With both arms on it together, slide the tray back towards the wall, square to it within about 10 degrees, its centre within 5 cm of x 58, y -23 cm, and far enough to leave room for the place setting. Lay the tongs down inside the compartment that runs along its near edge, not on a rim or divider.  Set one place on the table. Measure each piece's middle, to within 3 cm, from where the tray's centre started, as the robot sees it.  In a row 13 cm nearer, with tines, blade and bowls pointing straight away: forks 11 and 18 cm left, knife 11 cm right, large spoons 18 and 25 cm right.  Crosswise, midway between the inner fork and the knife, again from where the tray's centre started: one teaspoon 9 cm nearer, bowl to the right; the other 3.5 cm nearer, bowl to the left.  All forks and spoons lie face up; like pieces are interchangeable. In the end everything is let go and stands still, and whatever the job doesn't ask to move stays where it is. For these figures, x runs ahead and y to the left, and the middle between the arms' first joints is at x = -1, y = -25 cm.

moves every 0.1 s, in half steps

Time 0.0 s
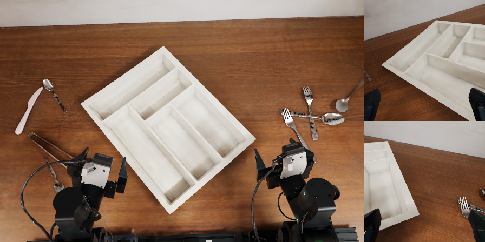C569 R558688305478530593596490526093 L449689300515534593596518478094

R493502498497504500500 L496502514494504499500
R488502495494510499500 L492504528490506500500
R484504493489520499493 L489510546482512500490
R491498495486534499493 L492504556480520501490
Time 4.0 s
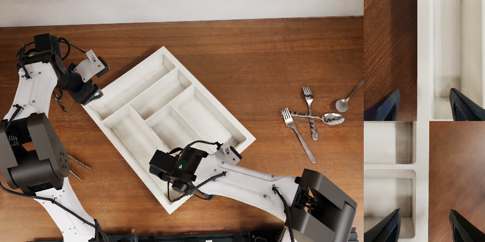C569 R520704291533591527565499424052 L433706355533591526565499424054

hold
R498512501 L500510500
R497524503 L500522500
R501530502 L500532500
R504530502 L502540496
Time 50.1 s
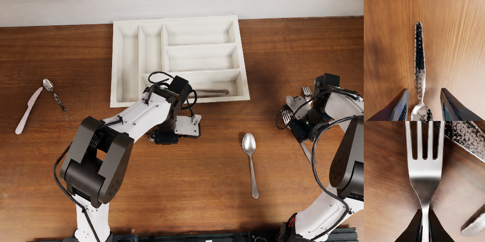C569 R590724324498600497592503540008 L486724323499600497506497400035

R477392506506500498493 L505390509507492496500
R456382529521502493493 L510382518515482493500
R434402521518504493493 L498392520515470493500
R424426511515506496493 L485408520512460493500
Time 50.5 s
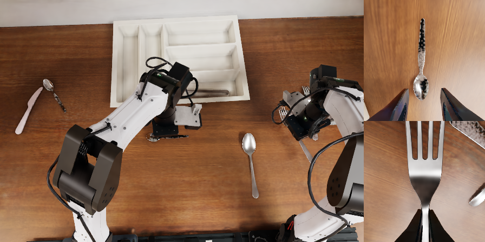C569 R581710321498600494592504540008 L486708324498600496512496401035

R423448507512510495493 L465432524511456494500
R422458503510512497493 L449446529509452495500
R418468492509512498493 L436458532509452495500
R419476487507512499493 L433464532509452495500
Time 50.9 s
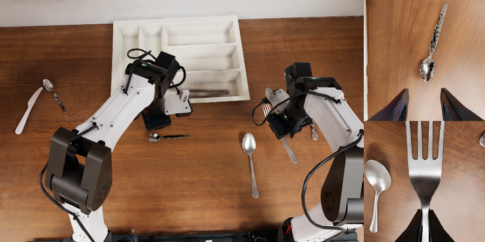C569 R568707321499600496593502538008 L478704327499600496533497406035

R418478482506514498493 L433468529511454494500
R416480484506514498493 L433470529511454494500
R416480484506514498493 L436472530511456494500
R418480482507514499493 L436474527509456495500
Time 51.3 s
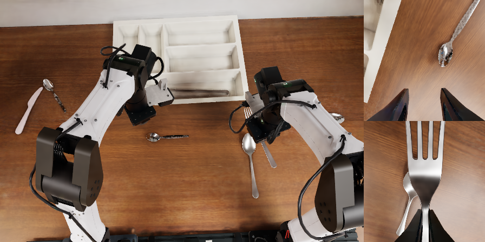C569 R553707318499600496594502535008 L467703331499600497552498415035

R421480483507514499493 L438474528509456495500
R421480483507516499493 L437474531509456495500
R419480484506516501493 L436478530509454495500
R419480487506514501493 L436484530508454494500
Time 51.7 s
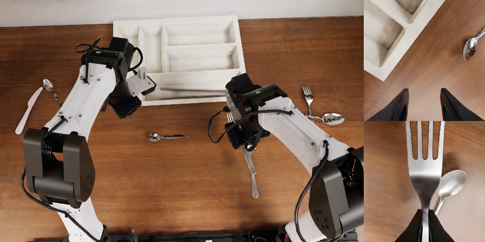C569 R540707314500600496595501531008 L456701335500600500569500428035

R416480492507514499493 L436488527506454495500
R411480496507514499493 L436492527503456495500
R411482496506514501493 L436496527503456495505
R414484496506514501493 L438502525501456494505
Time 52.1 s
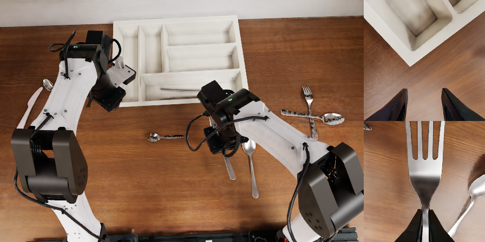C569 R526706311500600497596501527008 L445700340500600503583502444038

R414482496506514501493 L437502524502456496500
R411482496506514501493 L438500525502454496500
R410482494507514502493 L437498524502454496500
R408484496507514502493 L435498525503454495500
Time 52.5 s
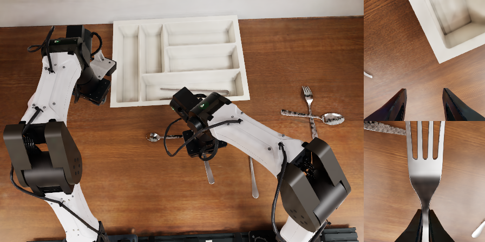C569 R512706308501600497597500523008 L435700344500600504593502462039

R408482493506514501493 L435500525503454495500
R408484493506512501493 L434500524503454495500
R408484493507512502493 L437502524502454496500
R408482493507512502493 L437500524503454497500
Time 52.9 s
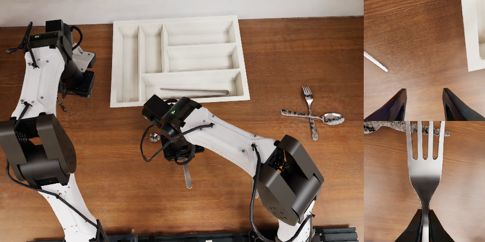C569 R498707305502600496598499518008 L425700348499600505598502483039

R410482492507512502493 L435500525505454496500
R407484491507512502493 L432500525505454496500
R409484490507510502493 L431502523503454497500
R409484490507510502493 L431502523503454497500
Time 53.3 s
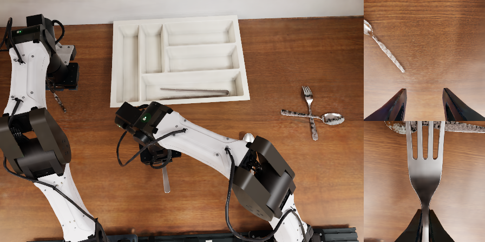C569 R484707303502600497599498514008 L414700352498600507600501504039

R409488490505510503493 L433502522503454497500
R407490491507510505493 L431502523504454499500
R410502489505510503493 L430502522504452499500
R413512486505510503493 L430506522504452499500
